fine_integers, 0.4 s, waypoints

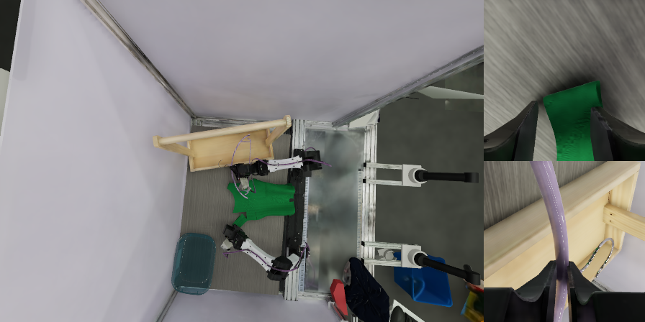R 451 -236 130, 69 24 -68, 68 8 73, 10. L 400 180 18, 22 32 -92, 81 -59 -1, 39. Camera 388 -219 1258, 0 -6 -100, -100 -7 0
45084,-23563,12975,16265,19633,9577,1046,40026,17957,1806,-25945,-13079,-5117,3889

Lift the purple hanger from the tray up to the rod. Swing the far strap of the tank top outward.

44723,-19481,16425,15635,20246,9869,25,37341,19668,2706,-23376,-16514,-4715,0
